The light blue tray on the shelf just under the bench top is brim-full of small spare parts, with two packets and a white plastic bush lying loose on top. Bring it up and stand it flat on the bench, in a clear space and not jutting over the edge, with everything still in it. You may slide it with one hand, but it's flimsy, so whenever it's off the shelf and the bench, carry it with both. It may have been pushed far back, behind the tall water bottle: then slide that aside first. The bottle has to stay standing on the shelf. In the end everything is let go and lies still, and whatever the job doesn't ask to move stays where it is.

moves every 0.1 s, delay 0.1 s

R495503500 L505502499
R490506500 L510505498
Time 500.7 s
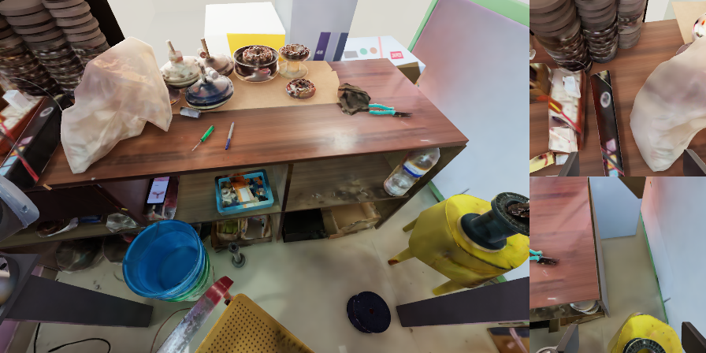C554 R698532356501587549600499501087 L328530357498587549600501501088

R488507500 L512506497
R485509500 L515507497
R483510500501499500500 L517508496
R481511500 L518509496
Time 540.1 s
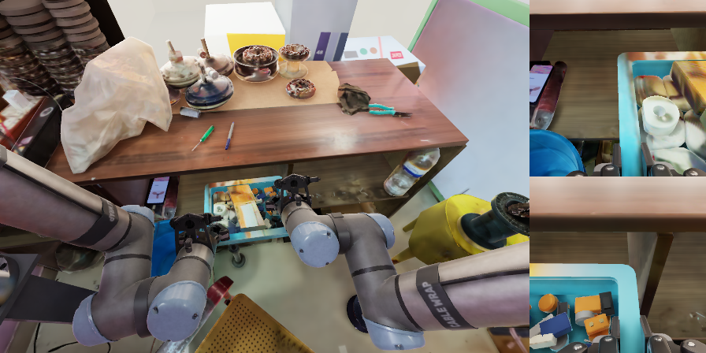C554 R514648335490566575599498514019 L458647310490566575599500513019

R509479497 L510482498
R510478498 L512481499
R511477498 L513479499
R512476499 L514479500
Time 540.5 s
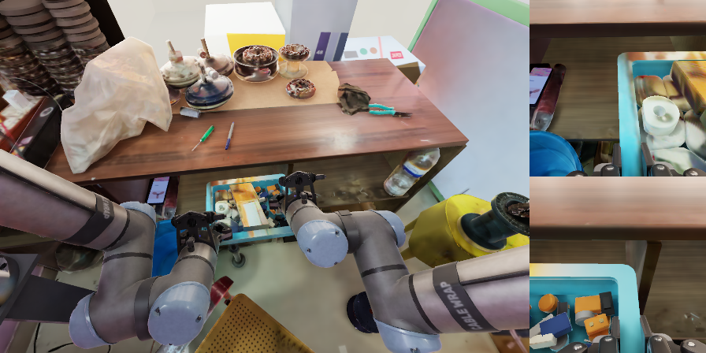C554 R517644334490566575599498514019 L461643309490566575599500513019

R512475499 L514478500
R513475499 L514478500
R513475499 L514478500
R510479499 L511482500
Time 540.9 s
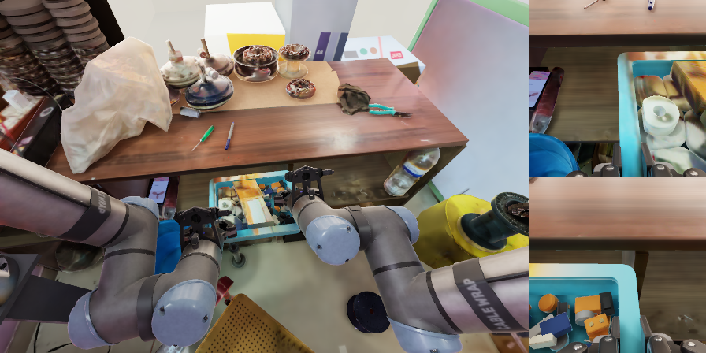C554 R520639334490566575599498514019 L464638309490566575599500513019

R510480499 L511482500
R510480500 L512482501
R511478501 L513481502
R512477501 L514480502
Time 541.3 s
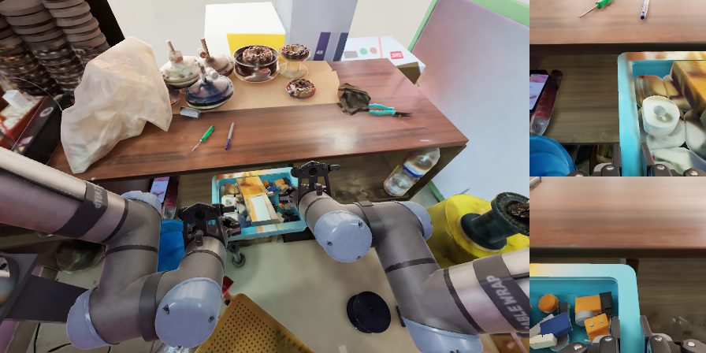C554 R523635334490566575599498514019 L467634308490566575599500513019

R513476502 L515479503
R513476502 L515478503
R513476502 L515478503
R513476503 L515478503
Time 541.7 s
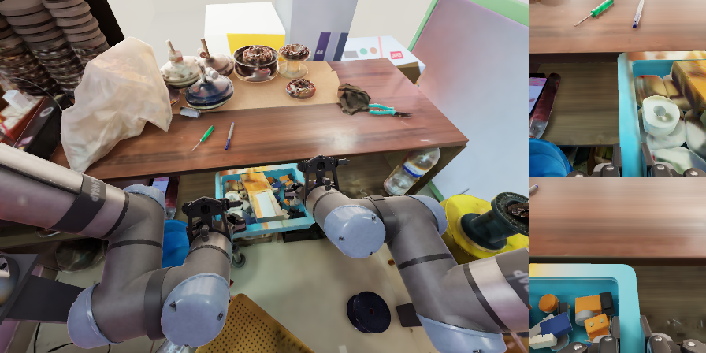C554 R526631334490566575599498514019 L470629309490566575599500513019

R513476503 L515478504
R513476504 L515478505
R513476504 L515478505
R513476505 L515478506
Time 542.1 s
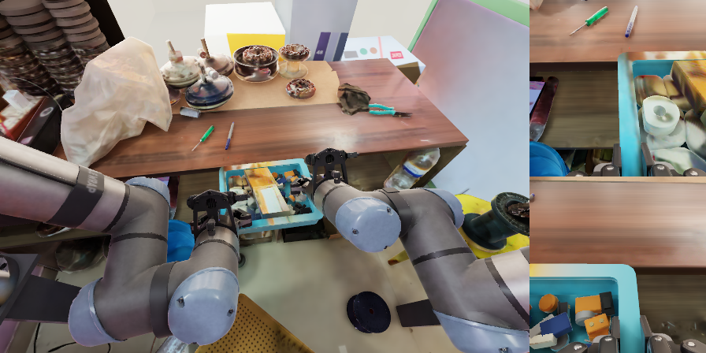C554 R530625335490566575599498514019 L474624310490566575599500513019

R512477506 L514478507
R512477507 L514478508
R512477508 L514478509
R511479507 L512481508
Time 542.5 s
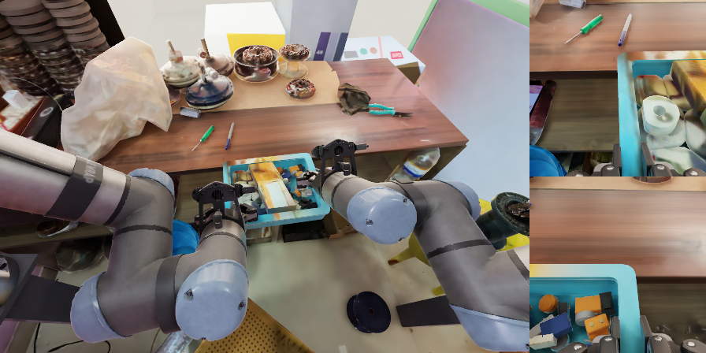C554 R533620336490566575599498514019 L477620311490566575599501513019

R509482506 L511483508
R506486504 L508488506
R503490503 L505491505
R501493502 L503494503
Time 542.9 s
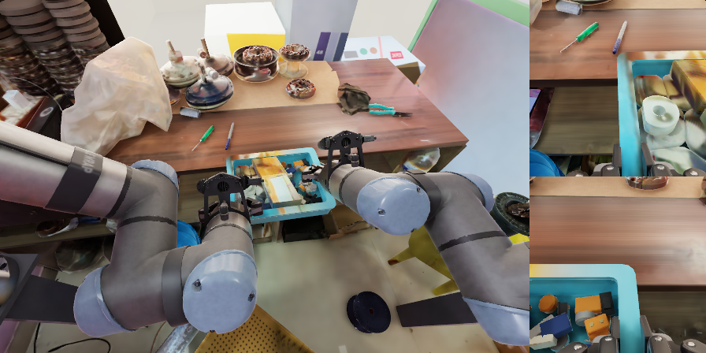C554 R535617338490566575599498514019 L479617312490566575599500513019

R500495501 L502496502
R499496500 L501497502
R499496500 L501497502
R499496500 L501498502
R499496500 L501498502
R499496500 L501498502
R499496500 L501498502
R499496500 L501498502
R499496500 L501498501
R499496500 L501498501
R499496500 L501498501
R499497500 L501498501
R500497504 L501498505
R500497507 L502498509
R501498513 L502499515
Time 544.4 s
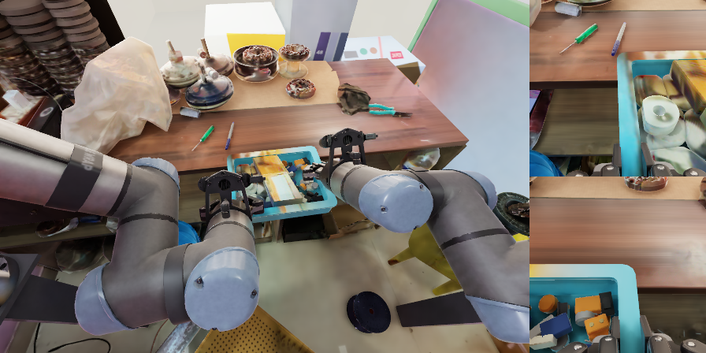C554 R535617338490565575599498514019 L480616313490566575599501513019

R502498518 L503500520
R502499521 L504501523
R503500522 L504501524
R503500523 L504501525
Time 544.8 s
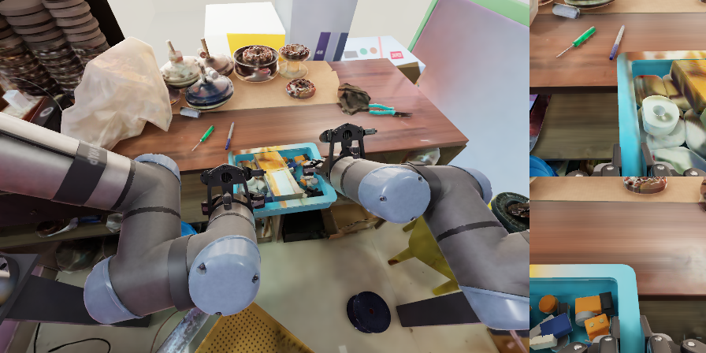C554 R536616342490565575599499514019 L480616316490566575599500513019

R503500524 L504501525
R503500524 L504501526
R502500524 L504501526
R502500524 L504501527
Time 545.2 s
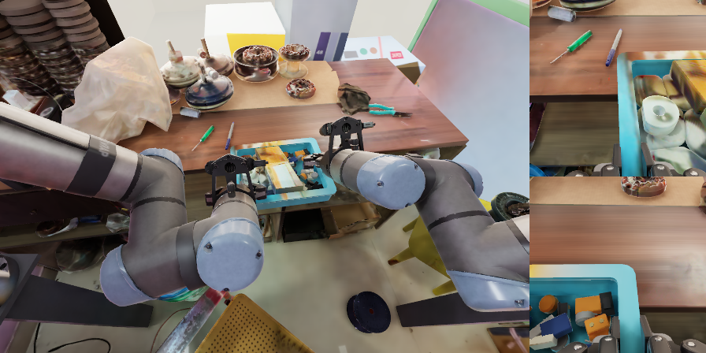C554 R537617348490565575599499514019 L481616322490566575599500513019

R502500525 L504501527
R502500522 L503501524
R502500522 L504501524
R502500522 L504501524
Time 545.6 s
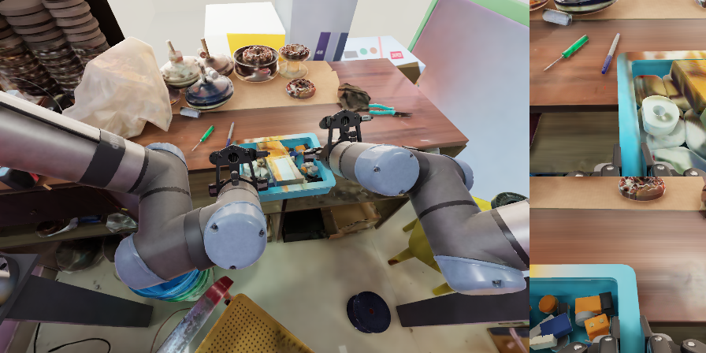C554 R538617354490565575599499514019 L482617329490566575599500513019

R502500523 L504501524
R502500523 L504501525
R503500524 L504501526
R503500524 L504501526
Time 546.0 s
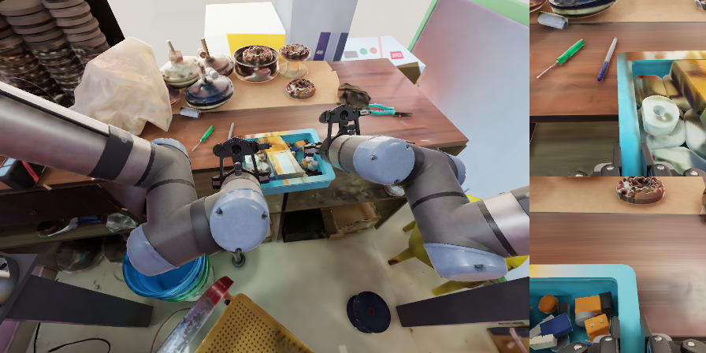C554 R539618359490565575599499514019 L483617333490566575599500513019

R503500524 L504501526
R503500524 L504501526
R502499519 L503501521
R502499519 L503501521
